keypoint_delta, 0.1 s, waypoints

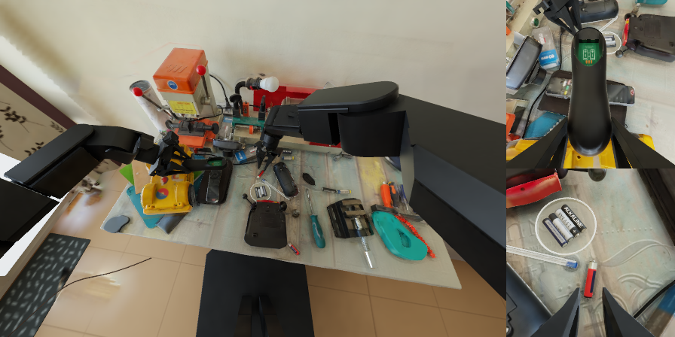R 44 556 320, -25 82 -52, -90 0 44, 22. L -201 435 256, 69 72 7, 10 0 -99, 41. Base. Camera 594, 1 87 49, 100 -1 0

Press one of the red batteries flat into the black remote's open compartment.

R497509496498502502506502498 L500500501500498508503499487 B500500500
